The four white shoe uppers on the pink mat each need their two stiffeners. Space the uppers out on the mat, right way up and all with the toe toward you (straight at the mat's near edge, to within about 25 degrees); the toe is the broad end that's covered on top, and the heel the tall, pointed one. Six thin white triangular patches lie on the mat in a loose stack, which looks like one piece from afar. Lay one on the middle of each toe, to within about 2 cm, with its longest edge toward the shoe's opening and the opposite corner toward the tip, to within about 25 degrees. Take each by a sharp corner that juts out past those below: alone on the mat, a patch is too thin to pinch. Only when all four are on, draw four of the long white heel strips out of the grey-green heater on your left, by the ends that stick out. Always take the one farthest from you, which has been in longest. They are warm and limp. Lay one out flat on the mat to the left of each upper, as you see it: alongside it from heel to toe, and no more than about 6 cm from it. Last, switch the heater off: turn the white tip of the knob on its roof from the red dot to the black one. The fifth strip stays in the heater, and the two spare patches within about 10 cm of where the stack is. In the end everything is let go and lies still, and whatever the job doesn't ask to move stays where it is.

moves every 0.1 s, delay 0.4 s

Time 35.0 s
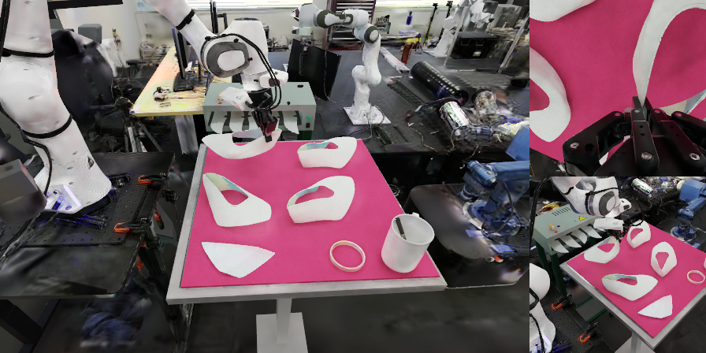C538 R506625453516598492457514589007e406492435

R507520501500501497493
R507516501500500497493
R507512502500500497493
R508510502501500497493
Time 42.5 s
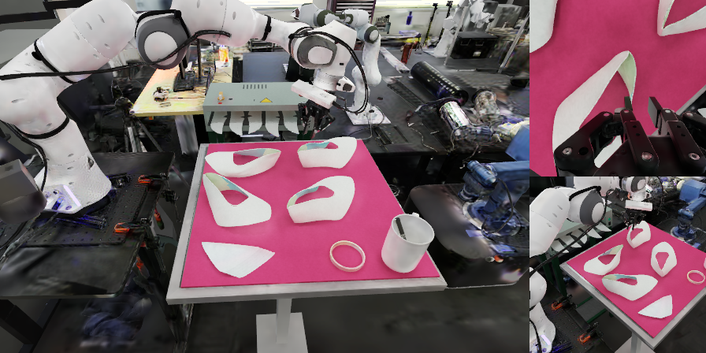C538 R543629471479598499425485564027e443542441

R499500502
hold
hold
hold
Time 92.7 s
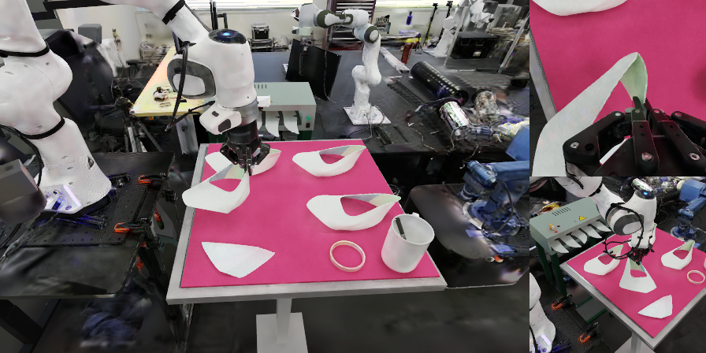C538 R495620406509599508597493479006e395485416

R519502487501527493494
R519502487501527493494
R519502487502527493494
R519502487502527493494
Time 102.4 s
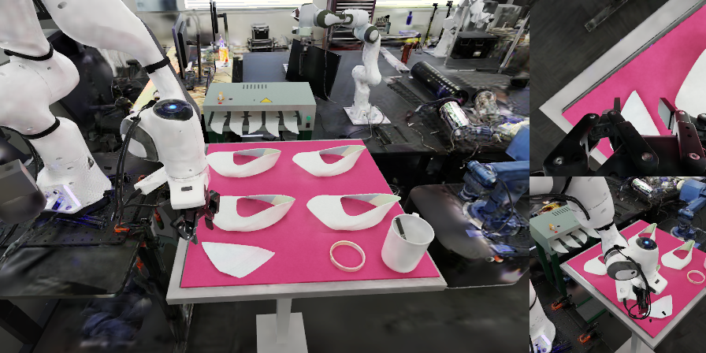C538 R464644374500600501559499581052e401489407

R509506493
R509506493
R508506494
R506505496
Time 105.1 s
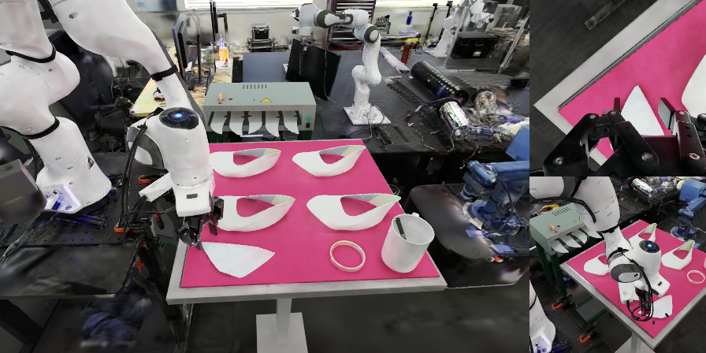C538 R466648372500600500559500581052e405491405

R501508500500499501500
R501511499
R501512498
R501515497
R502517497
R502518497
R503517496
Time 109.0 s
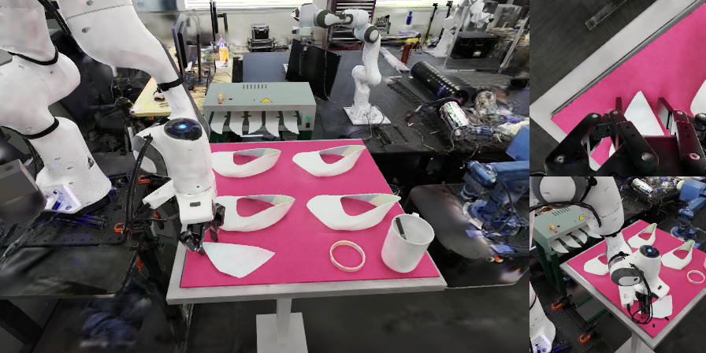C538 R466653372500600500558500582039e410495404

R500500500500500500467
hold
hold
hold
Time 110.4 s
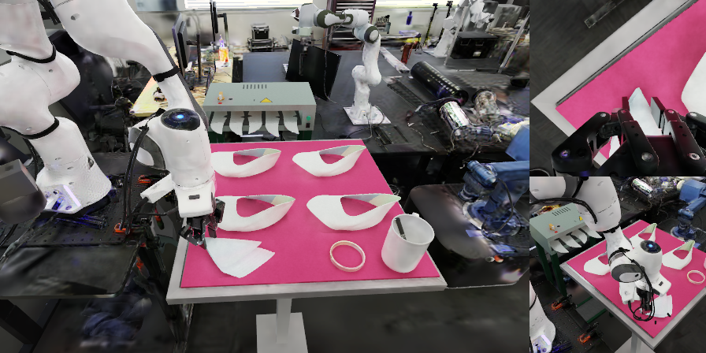C538 R468644371501600500557499582033e402490406

R492499501499502503490
R494503500498502503490
R496503498498502503490
R499501498499501502490
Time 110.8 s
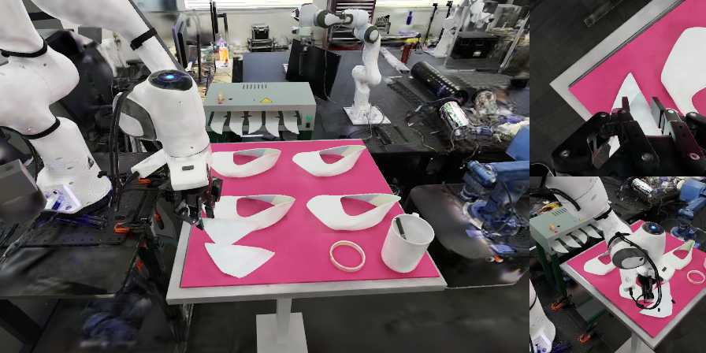C538 R467629372503600501557497582033e390484408

R500501498
R501501498
R502500498
R502500498
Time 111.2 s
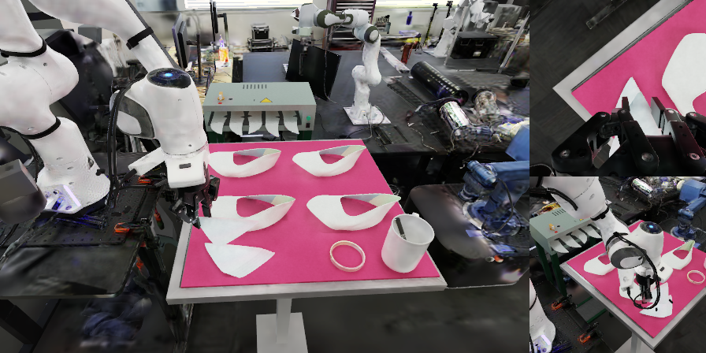C538 R466629372501600500558499582033e389484409

R503500499
R503500499
R502501499
R501501499
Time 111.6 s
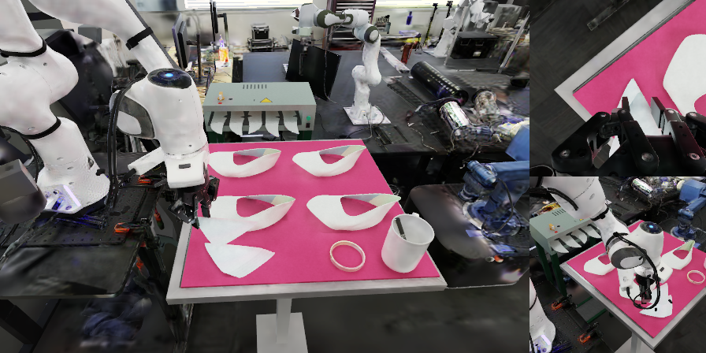C538 R465629372500600500558500582033e389484409

hold
hold
hold
hold
hold
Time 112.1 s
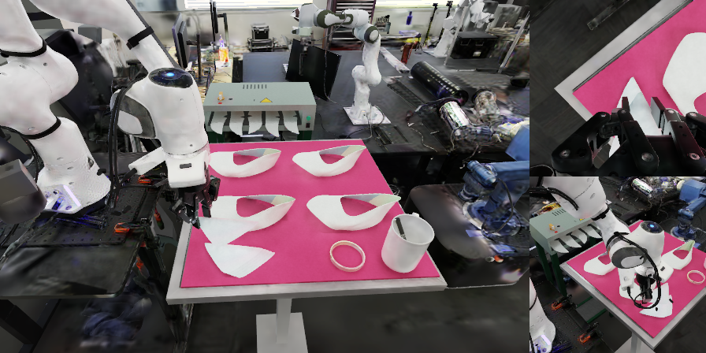C538 R466629372500600500558500582033e389484409

hold
R501500513500505500490
R502500525500510500490
R502500539500515500490
R501500549500518500490
R499499551500518500490
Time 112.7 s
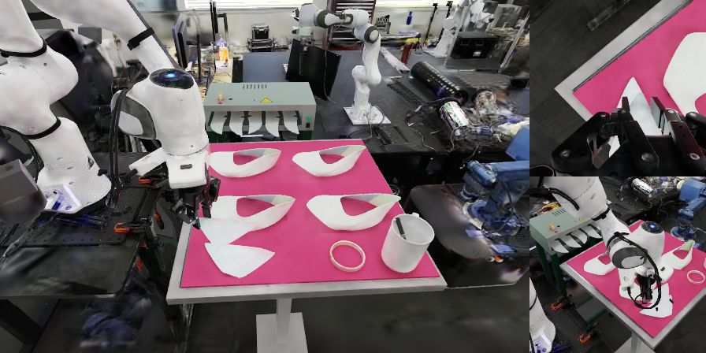C538 R466629372500600500559500581033e390484409

R497498551500519499490
R496496551500519498490
R496495548500519498490
R496494549500519498490
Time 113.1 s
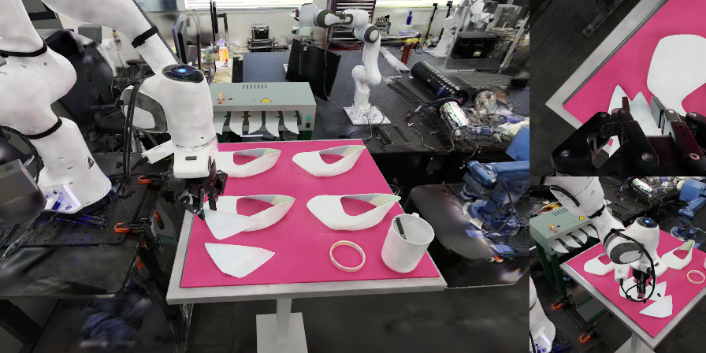C538 R468631383498600500571501571033e390484411

R496494549500520498490
R496495547500519498490
R496495548500519498490
R496495548500519498490
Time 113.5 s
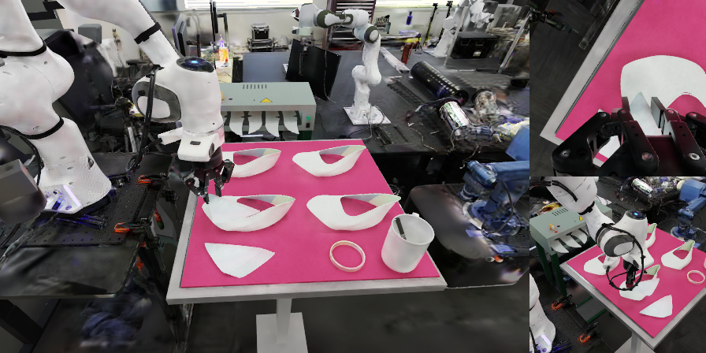C538 R469631397498600500583502556033e390484414

R496495546500519498490
R496495547500519498490
R496495547500520498490
R496495545500519498490
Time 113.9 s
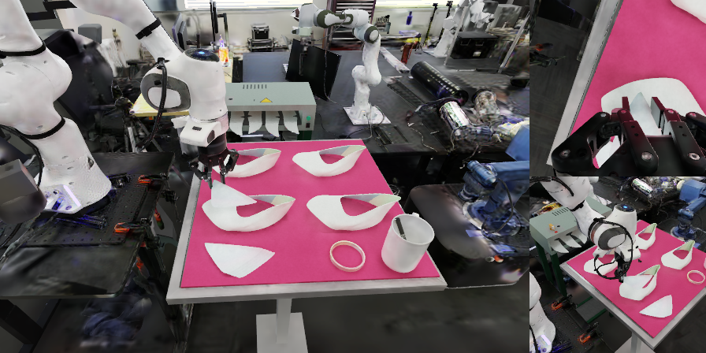C538 R471631412498600500592502539033e389483417

R497496546500519498490
R499496547500520498490
R500496545500519498490
R502496546500519498490
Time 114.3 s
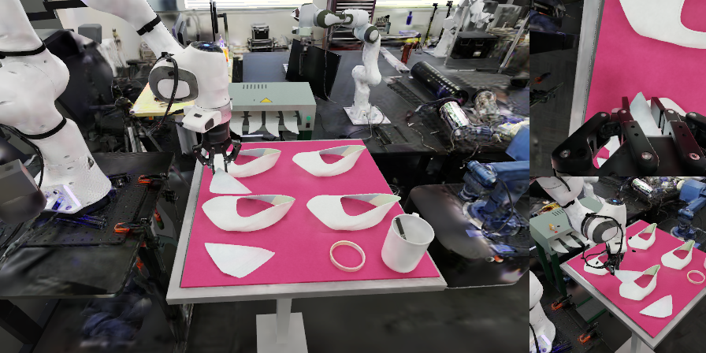C538 R471631426498600500598502520033e389483420

R502498546500520499490
R502500545499519500490
R502501546499519500490
R503502547500519500490
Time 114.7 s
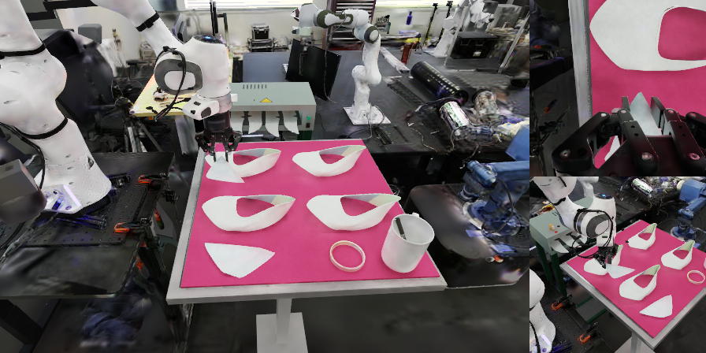C538 R471630440499600500600501501033e389483423

R503502545500519501490
R503504546500519501490
R503506547500520501490
R503508546500519501490
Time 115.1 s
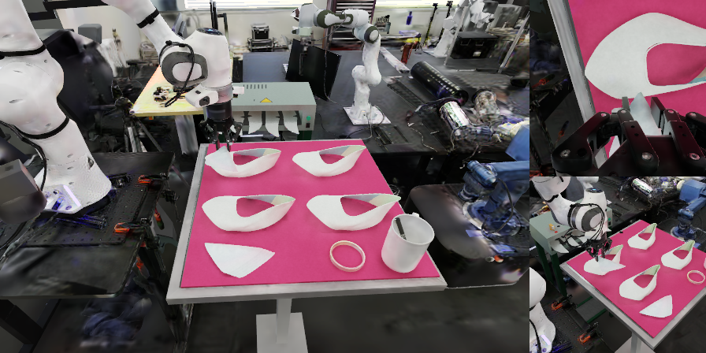C538 R472629453501600500598499482032e390484426

R502507532500513501490
R502514521500509501490
R502519511500506500490
R502522508500505500490
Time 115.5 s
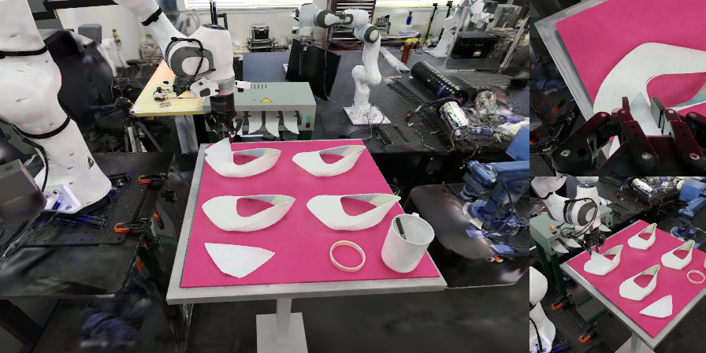C538 R472630467500600500593500463032e394486430

R502522508500504499490
R503520509501503499490
R504517509
R504514508501502498490
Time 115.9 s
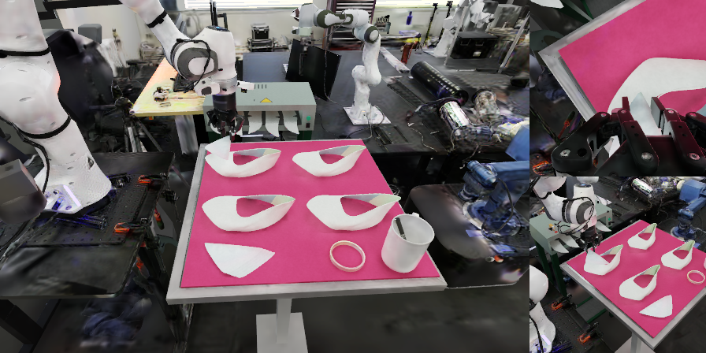C538 R472634472499600499590501456032e398488433

R505512508501502497490
R504511508501502497490
R504511507501502497490
R504509506502501498490
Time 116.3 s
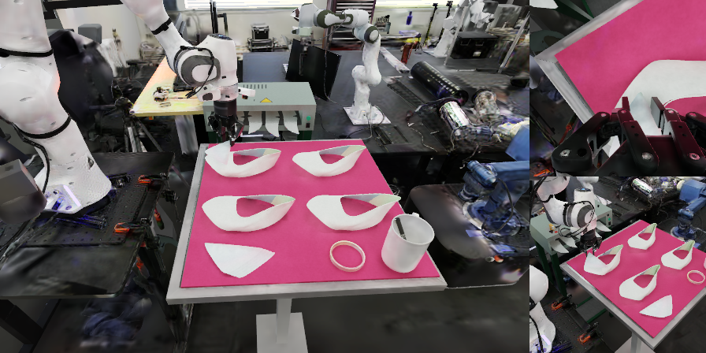C538 R472638473497600499589502454032e401490435

R504506504
R504503503
R504502503
R503501503502501498490
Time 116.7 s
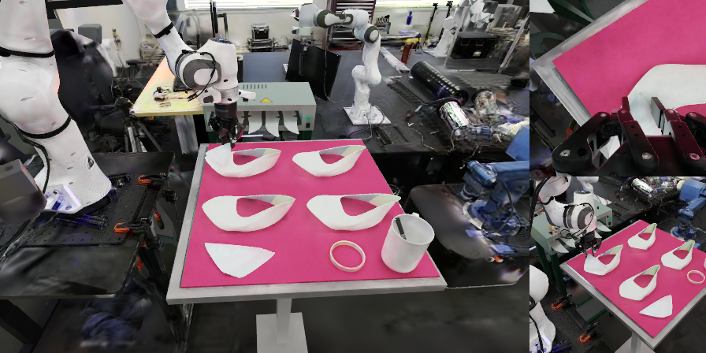C538 R472641474498600499588501453032e404491436

R503501503
R502502502
hold
hold
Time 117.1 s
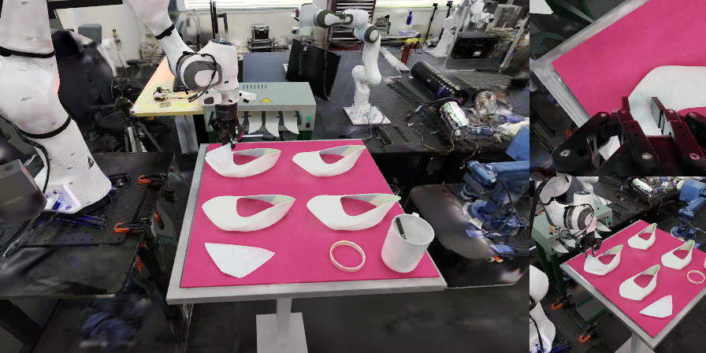C538 R473642474498600499588501453032e404492436

hold
R498499500
R498499499
R498499499
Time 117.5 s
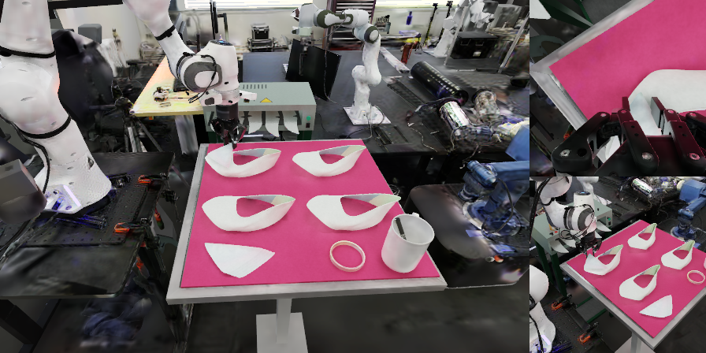C538 R474642475500600500588500453032e405492437

R498499499
R498499499
R498499499
R499498500
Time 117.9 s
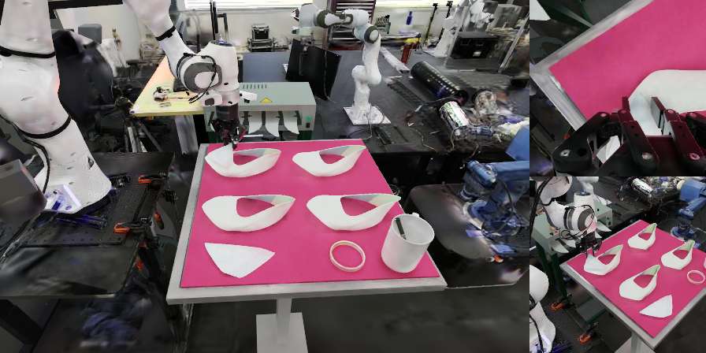C538 R474643475499600500588501452032e405492437

R499498500
R500498500
R500498500
R500498500
R500498500
R499498500
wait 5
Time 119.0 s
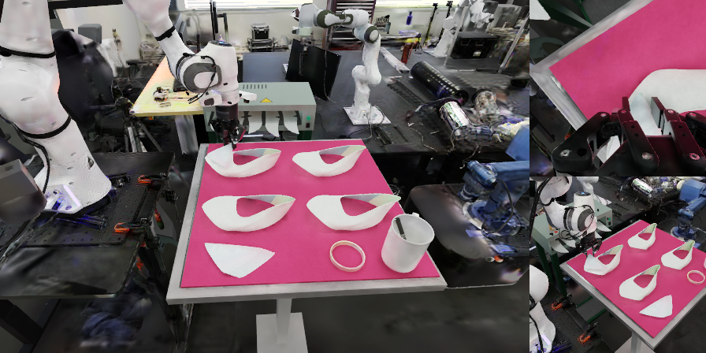C538 R473642475500600500588501452032e405492437

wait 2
R500500500500499500514
R500500500500499500514
R500500500500499500514
R500500500500499500509
hold
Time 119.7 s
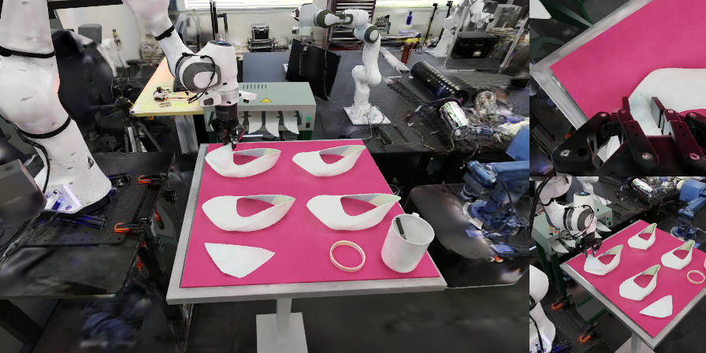C538 R473642475500600500588501452032e405492437

hold
hold
hold
hold
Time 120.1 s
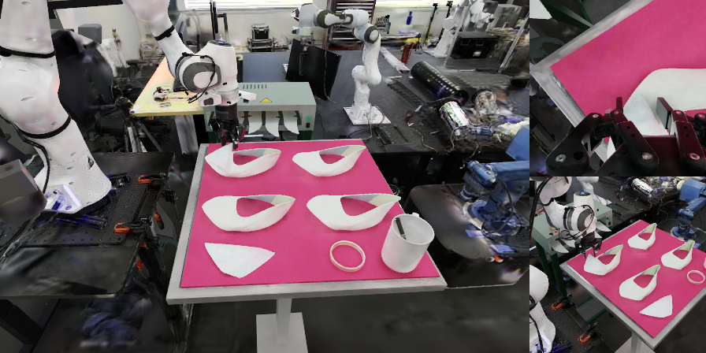C538 R473642475500600500588501452047e405492437

hold
hold
R500486500
R500472500
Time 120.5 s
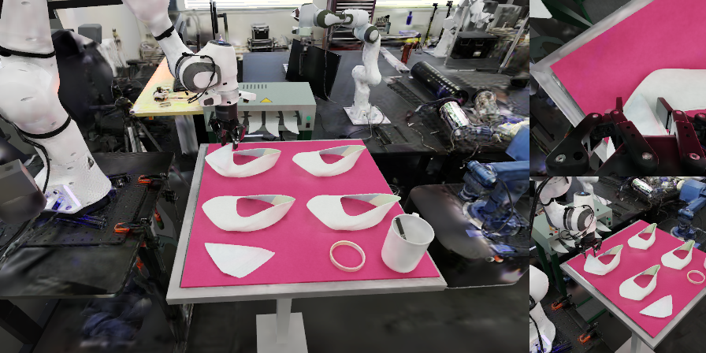C538 R473642475500600500588501453047e404491436

R499457490499496500500
R496446478499492501500
R494457464499487501500
R492473454499484501500
R491489454499485501500
R491499453499484502500
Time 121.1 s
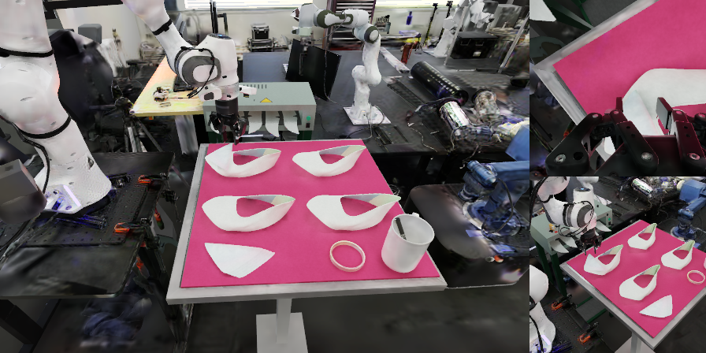C538 R474634474501600500590499456047e399489433

R493502453500482502500
R495501458500483501500
R497500457501483500500
R498499456501482499500
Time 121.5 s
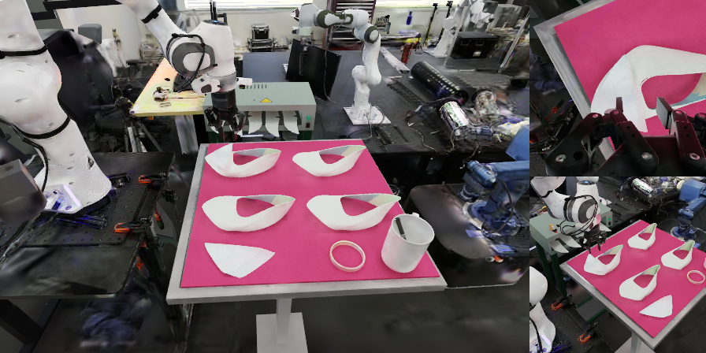C538 R473627461501600500596499471047e391485428

R499499459501483499500
R499499457501483499500
R499499456501482499500
R500500459501483499500
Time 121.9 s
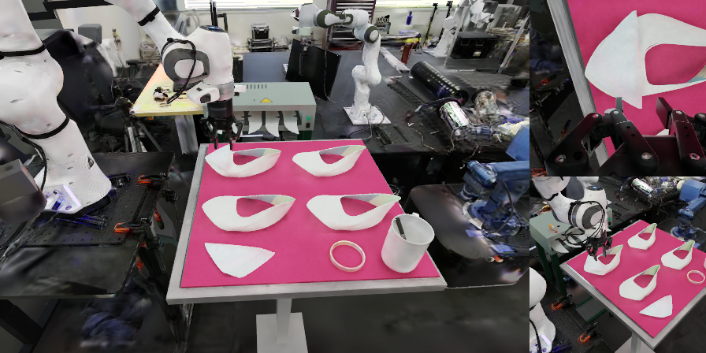C538 R471628447499600499599501490047e389484424

R500500458501483499500
R500500457500482499500
R500500459500484499500
R500500457500483499500
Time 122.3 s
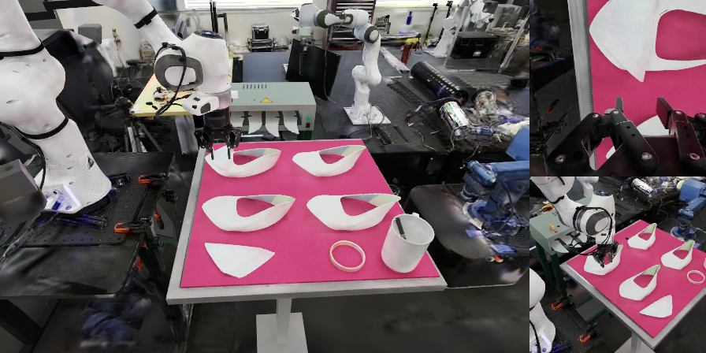C538 R470628434499600500600501508047e387483421

R501499455500482499500
R501499457500483499500
R501499455500482499500
R501500454500481498500
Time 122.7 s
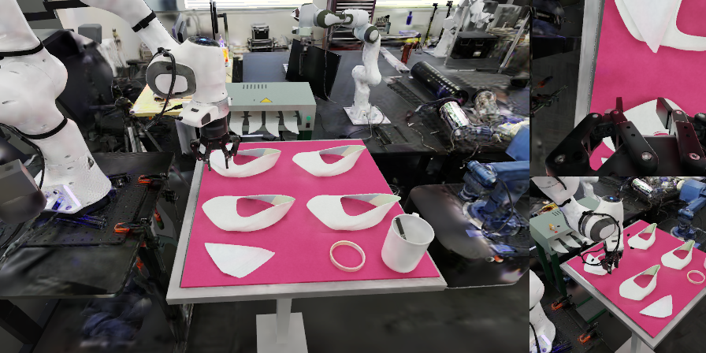C538 R470629421499600500597501526047e386483418

R501500457500483498500
R501501455500483499500
R501501454500482499500
R503501457500483499500
